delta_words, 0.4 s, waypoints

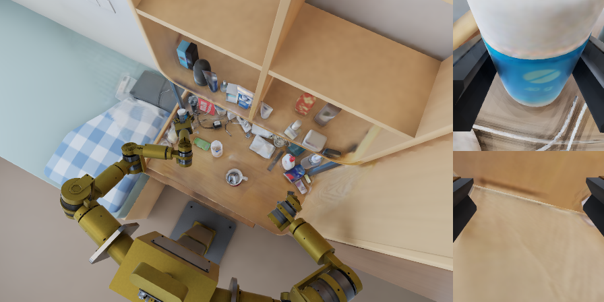R 299 1267 -7, 18 98 -4, 19 0 98, 67. L -236 1437 511, -15 73 67, 97 -1 23, 46. Camera 1500, 1 98 20, 100 -1 0

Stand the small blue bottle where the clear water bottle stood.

R right 0 open 2 L right 0 tipaway 0 close 28
